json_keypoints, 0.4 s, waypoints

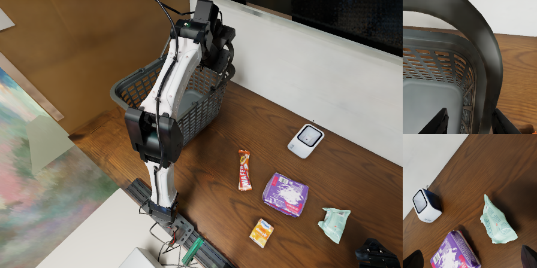R 244 -243 210, 86 1 -51, -35 -71 -61, 75. L 450 377 346, 69 2 -72, 5 -100 1, 35. Camera -30 69 755, 44 36 -83, 63 -78 0
{"right": {"points": [140.9, -244.2, 270.8, 261.1, -209.7, 239.1, 227.8, -276.8, 181.3]}, "left": {"points": [367.2, 374.1, 432.6, 451.6, 349.4, 346.4, 448.9, 404.6, 345.7]}}

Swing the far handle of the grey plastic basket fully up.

{"right": {"points": [141.0, -244.2, 270.6, 261.3, -209.7, 239.0, 227.9, -277.0, 181.1]}, "left": {"points": [395.7, 369.4, 428.3, 466.3, 338.8, 332.1, 468.3, 394.7, 332.1]}}
